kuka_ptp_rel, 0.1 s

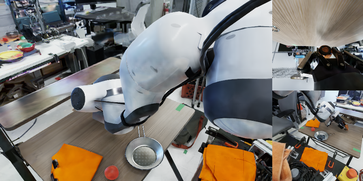R joints 32 74 -37 -75 -30 131 120, 729 -93 54, 15 -82 -55, 98 18 -1, 59. Camera 271 405 562, 53 -63 -56, -77 -64 0

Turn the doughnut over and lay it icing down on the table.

PTP_REL {A1 -0.12, A2 0.48, A3 0.04, A4 0.43, A5 0.11, A6 -0.02, A7 0.11}
GRIP(18.7)
